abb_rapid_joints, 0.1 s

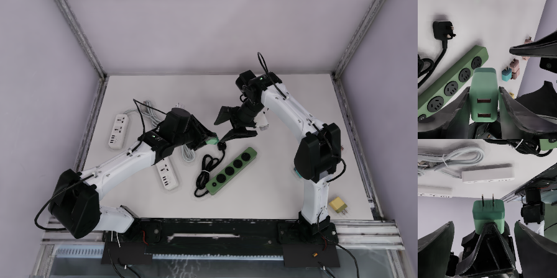R joints 28 115 109 -79 -29 103, 308 -15 190, -16 46 -87, -96 -29 2, 66. L joints -36 79 54 -13 5 -68, 293 34 175, 58 -53 -61, 23 -62 75, 26. Camera -152 10 945, 49 3 -87, 1 -100 -3
T_ROB_R: MoveAbsJ [27.9,115.0,108.6,-79.5,-29.0,102.8], vmax, fine, tool0;
T_ROB_R: g_MoveTo 65.6;
T_ROB_L: MoveAbsJ [-36.2,79.4,53.8,-12.9,4.9,-68.4], vmax, fine, tool0;
T_ROB_L: g_MoveTo 26.2;

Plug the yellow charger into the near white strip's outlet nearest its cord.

T_ROB_R: MoveAbsJ [24.3,108.3,103.8,-83.0,-25.8,104.6], vmax, fine, tool0;
T_ROB_R: g_MoveTo 65.9;
T_ROB_L: MoveAbsJ [-33.4,75.8,53.4,-20.4,4.8,-64.8], vmax, fine, tool0;
T_ROB_L: g_MoveTo 0.0;
